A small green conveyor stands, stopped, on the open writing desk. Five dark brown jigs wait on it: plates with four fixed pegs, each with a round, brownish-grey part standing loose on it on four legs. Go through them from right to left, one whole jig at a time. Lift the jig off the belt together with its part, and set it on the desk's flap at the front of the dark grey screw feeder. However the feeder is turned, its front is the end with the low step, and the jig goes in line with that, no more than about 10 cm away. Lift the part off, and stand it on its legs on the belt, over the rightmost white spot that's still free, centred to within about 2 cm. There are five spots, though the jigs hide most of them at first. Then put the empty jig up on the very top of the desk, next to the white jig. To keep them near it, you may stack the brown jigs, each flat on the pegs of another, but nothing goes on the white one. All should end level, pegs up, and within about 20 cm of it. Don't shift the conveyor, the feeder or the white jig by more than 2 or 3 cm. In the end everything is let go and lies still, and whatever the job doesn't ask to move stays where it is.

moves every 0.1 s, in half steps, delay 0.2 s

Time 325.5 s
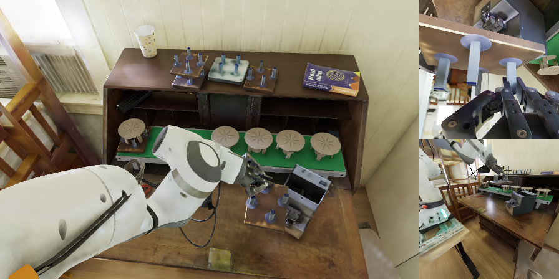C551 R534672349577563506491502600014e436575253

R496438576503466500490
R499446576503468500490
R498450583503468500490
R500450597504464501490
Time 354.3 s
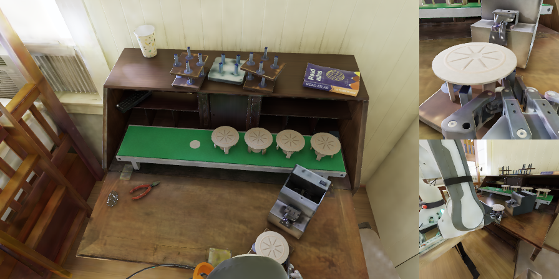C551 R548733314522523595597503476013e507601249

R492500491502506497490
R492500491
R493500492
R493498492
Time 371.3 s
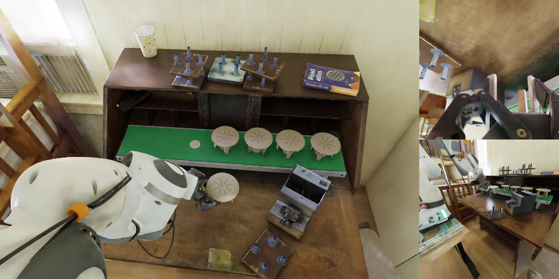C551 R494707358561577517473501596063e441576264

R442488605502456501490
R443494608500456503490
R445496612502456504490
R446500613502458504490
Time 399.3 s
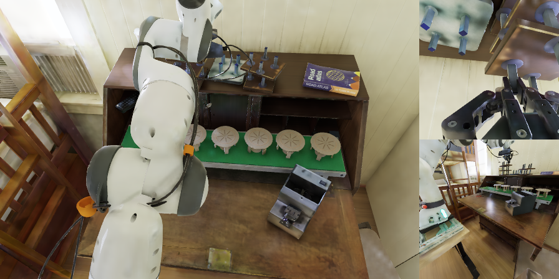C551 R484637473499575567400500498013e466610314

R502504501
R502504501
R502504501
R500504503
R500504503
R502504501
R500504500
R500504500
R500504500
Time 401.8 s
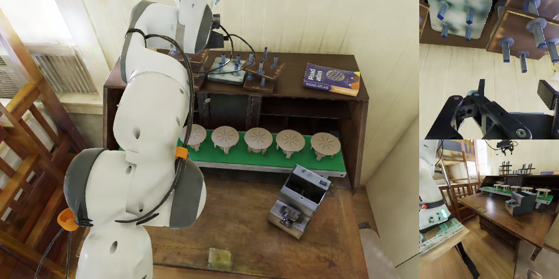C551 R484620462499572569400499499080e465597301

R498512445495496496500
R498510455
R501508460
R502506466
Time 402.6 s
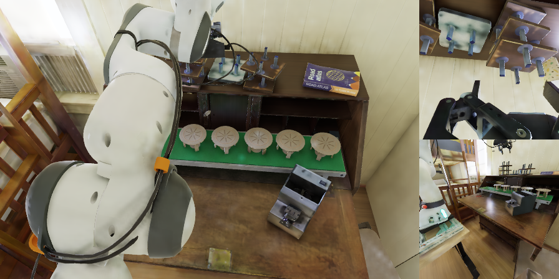C551 R484620448499575566400499499087e462587289

R499498482
R500498487
R499498494
hold
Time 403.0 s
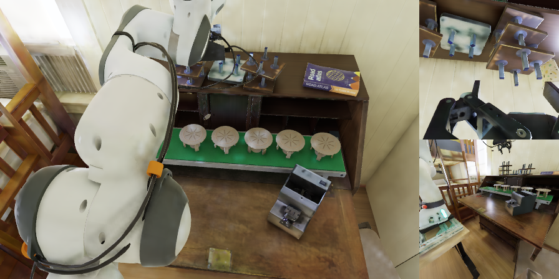C551 R484620445499575566400499499087e461585286

hold
hold
hold
hold
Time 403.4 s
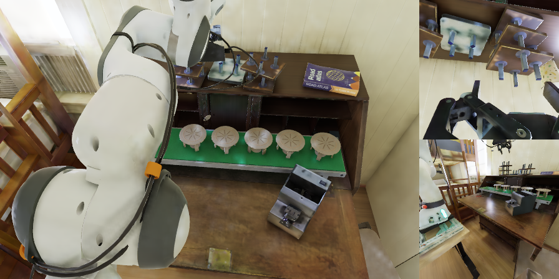C551 R484621444499575566400499499087e461584285

hold
hold
hold
hold
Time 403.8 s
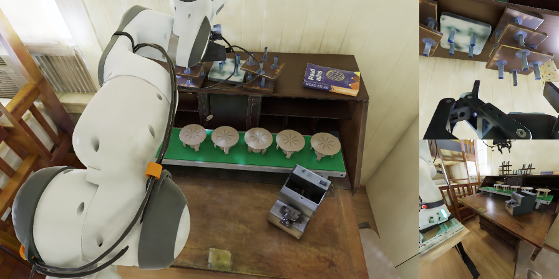C551 R484620444498574567400500497087e461584285

hold
hold
hold
hold
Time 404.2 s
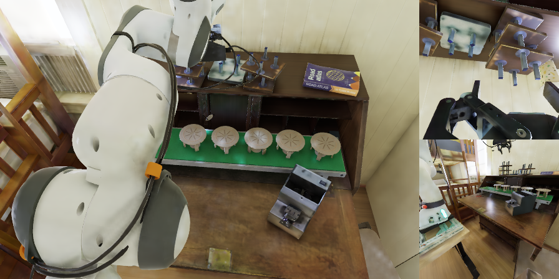C551 R484620444498574567400500497087e461584285

hold
hold
hold
hold
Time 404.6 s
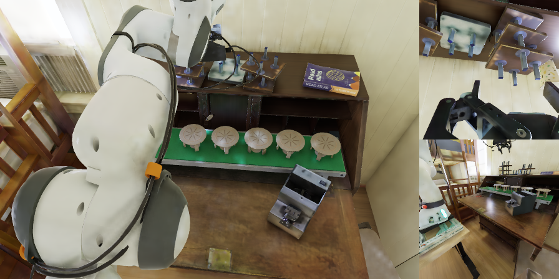C551 R484620444498574567400500497087e461584285

hold
hold
hold
hold
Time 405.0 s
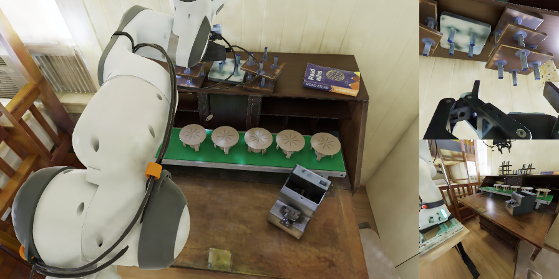C551 R484620444498574567400500497087e461584285

done
